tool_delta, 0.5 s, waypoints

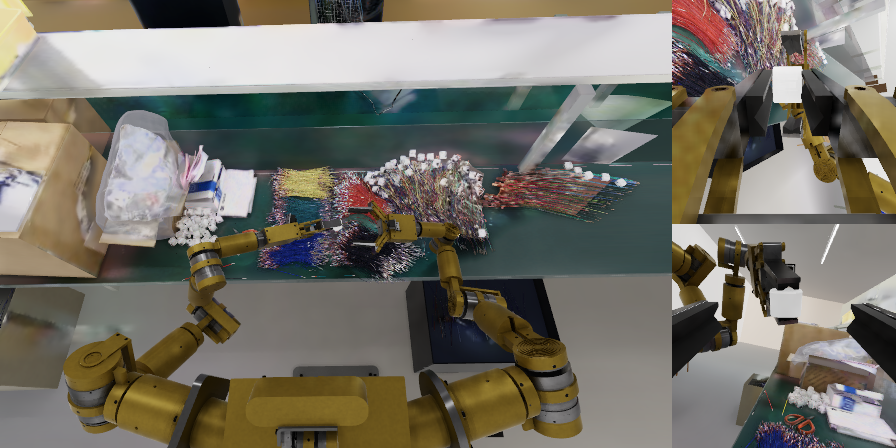R 14 942 476, -92 -37 -13, -6 -19 98, 91. L -30 921 469, 81 43 40, 52 -84 -14, 22. Camera 1226, -2 89 46, 100 2 0

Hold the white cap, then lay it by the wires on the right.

R503502527500500500500 L500500500500500500478
